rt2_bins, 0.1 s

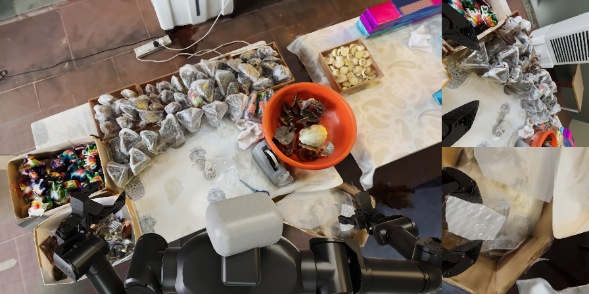R 201 -536 -90, 25 9 -96, 32 -95 0, 68. L 265 446 239, 76 -28 -59, -36 -93 -2, 92. Camera 65 37 1381, 30 1 -96, 1 -100 -1

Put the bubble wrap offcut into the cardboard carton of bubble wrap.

0 128 128 125 128 128 128 83 128 128 128 128 128 128 0
